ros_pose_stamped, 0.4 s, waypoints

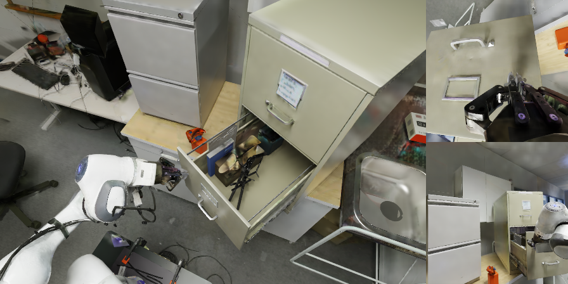R 420 -76 328, 57 -47 -67, 62 79 -3, 0. Camera 98 -350 1105, 52 25 -81, 43 -90 -1
pose: {position: {x: 0.4202, y: -0.0756, z: 0.3276}, orientation: {x: 0.292, y: 0.867, z: -0.146, w: 0.376}}
gripper: {position: 0.0000}

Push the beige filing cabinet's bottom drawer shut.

pose: {position: {x: 0.5024, y: -0.1100, z: 0.3461}, orientation: {x: 0.285, y: 0.860, z: -0.141, w: 0.399}}
gripper: {position: 0.0004}
